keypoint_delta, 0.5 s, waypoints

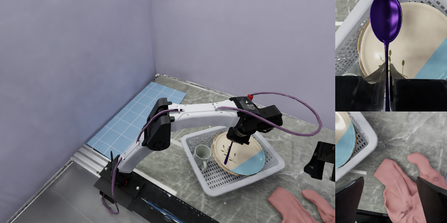R 470 470 185, 21 76 62, 95 -1 -31, 86. L 269 547 357, 26 82 51, 87 2 -49, 5. Camera 703, -1 73 68, 100 1 0

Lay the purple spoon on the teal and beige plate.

R500500500496500501504500499 L509540497503501497513501494
